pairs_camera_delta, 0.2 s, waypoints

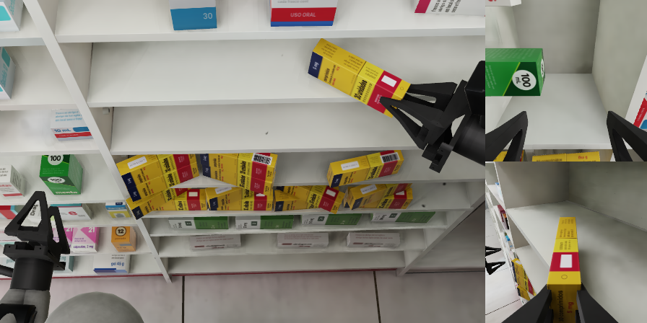R 180 -79 725, -85 -45 28, 53 -78 33, 16. L -309 70 950, 6 -92 39, 0 -39 -92, 70. Camera 810, 0 -40 -92

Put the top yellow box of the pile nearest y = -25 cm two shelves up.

R: grip=+24 | L: position x=+0 y=+0 z=+0 grip=-1
